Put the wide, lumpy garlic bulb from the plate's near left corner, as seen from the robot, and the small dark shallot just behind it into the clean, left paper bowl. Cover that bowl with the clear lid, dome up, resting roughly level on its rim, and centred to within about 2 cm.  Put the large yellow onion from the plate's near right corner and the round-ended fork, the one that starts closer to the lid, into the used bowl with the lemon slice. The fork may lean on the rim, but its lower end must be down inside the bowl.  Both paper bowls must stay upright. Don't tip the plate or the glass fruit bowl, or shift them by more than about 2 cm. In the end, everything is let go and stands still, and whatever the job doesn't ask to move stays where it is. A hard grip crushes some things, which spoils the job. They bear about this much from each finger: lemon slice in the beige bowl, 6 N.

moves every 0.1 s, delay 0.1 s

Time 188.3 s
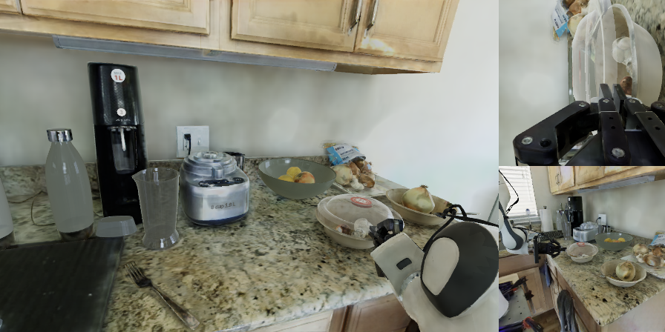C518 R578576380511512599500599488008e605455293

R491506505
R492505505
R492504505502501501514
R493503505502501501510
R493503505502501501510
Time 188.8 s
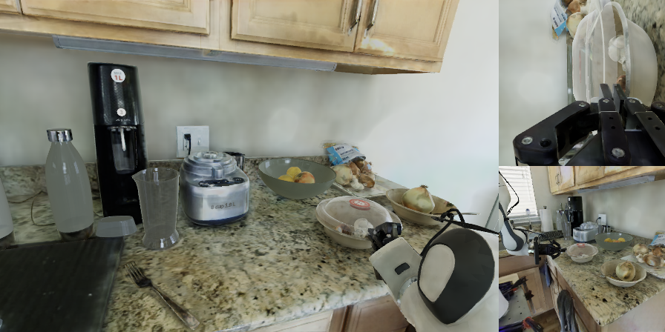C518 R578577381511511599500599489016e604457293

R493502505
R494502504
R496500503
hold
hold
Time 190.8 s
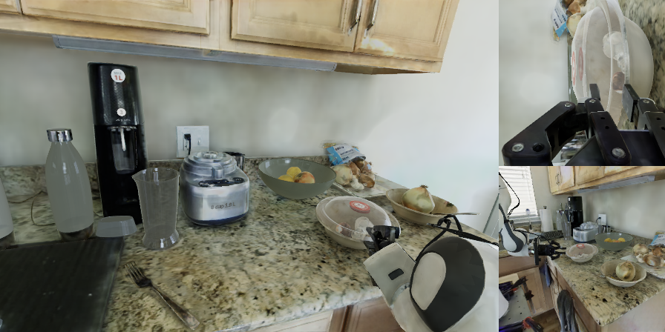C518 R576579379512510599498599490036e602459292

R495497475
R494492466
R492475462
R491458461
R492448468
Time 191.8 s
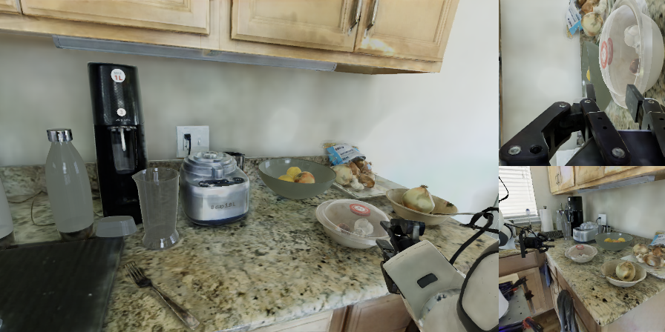C518 R573565362513509599497600491036e613449289

R503494498499499497500
R502494498499499497500
R501494498
R500495498
R500496498
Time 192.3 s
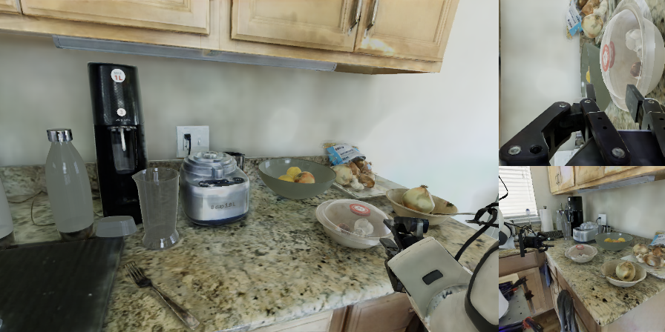C518 R574564362513510599499600490036e614448289

R499497500
R500499501
hold
hold
hold
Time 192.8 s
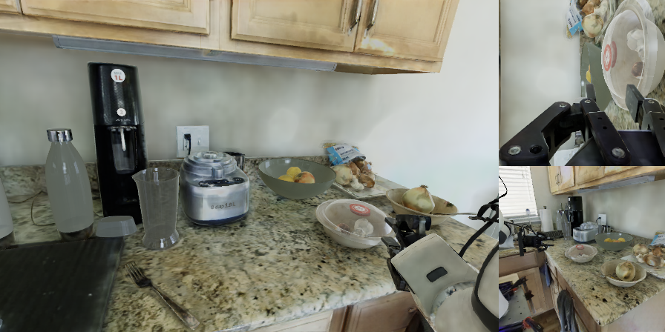C518 R574563362512510599499599490036e616447289

R498501500
R498501500
R498501500
R498501500
R499501501
R499501501
R499501501
R499501501
R498501500
R498501500
R498501500
R498501500
R498501500
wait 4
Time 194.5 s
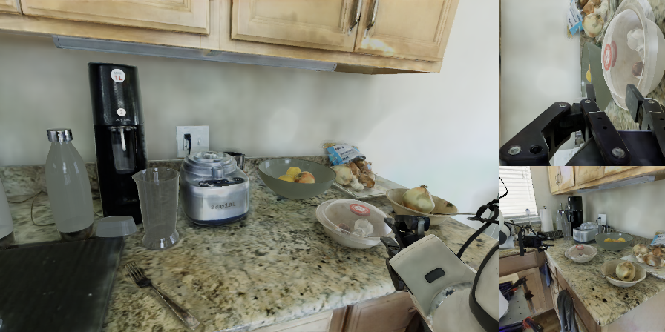C518 R574563362512510599500599490036e615447289

hold
hold
hold
hold
hold
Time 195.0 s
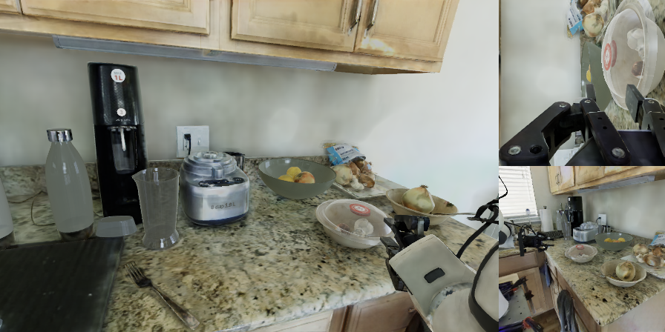C518 R574563362512510599500599490036e615447289

done
